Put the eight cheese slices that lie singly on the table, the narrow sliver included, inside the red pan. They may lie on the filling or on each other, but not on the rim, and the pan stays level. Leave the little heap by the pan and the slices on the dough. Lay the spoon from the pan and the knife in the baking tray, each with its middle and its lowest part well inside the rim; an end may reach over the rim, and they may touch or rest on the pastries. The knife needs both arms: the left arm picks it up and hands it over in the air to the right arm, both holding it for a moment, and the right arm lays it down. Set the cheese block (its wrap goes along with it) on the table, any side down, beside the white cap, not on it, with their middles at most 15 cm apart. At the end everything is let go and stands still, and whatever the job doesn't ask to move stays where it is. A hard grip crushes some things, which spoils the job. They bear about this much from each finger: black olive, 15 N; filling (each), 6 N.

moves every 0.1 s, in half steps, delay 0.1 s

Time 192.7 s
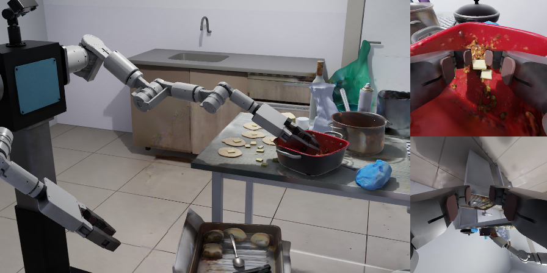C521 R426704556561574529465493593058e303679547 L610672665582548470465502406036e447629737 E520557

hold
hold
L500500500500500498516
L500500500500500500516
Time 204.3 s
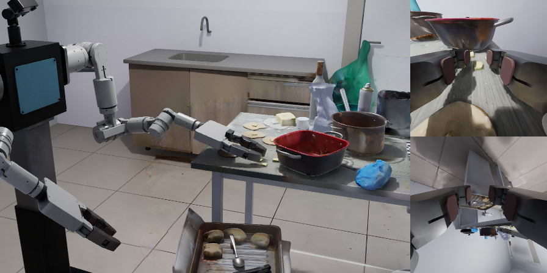C521 R426704556561574529465493593056e303679547 L557682675588526459457504410051e395682763 E520557

L498516498
L500512500500500500507
R500500500500500500505 L500512502
L500508502
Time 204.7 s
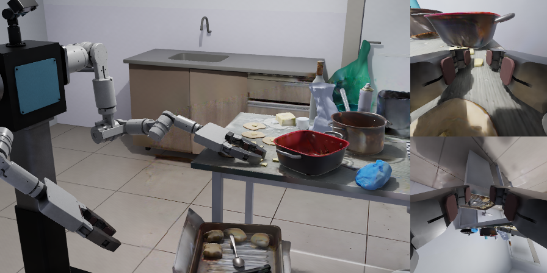C521 R426704556561574529465493593057e303679547 L557684674588525460457504410047e394682761 E520557

L500504500500500500506
R500502500500500500507
Le505500510
Le505500510
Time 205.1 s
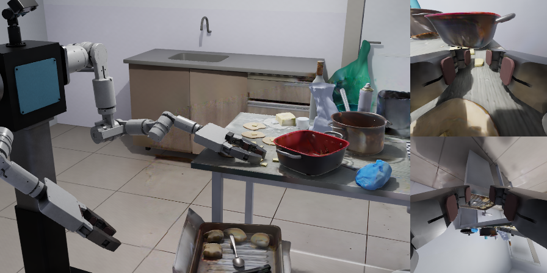C521 R426704556561574529465493593055e303679547 L557684675588525460458503409049e393683761 E520557

R500500500500500500505
L500502500500500500505
hold
R500500500500500500505
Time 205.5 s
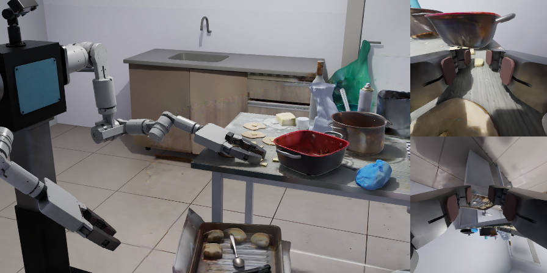C521 R426704556561574529465493593055e303679547 L557684675588525460458503409049e394682762 E520557

hold
hold
R500502500500500500505
hold
